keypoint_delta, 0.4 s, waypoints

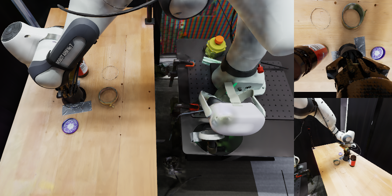R -319 704 382, 14 99 0, 2 0 -100, 16. Camera 743, -1 89 45, 100 1 0

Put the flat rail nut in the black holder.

R501487500500499505500500496
